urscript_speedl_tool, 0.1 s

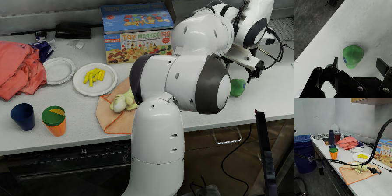R 331 909 874, -1 100 0, -78 0 63, 88. Camera 1015, 0 76 65, 100 0 0

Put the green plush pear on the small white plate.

speedl(in_tool([0.001, 0.003, -0.001, 0.00, 0.00, 0.00]), a=5)
rq_move(0)
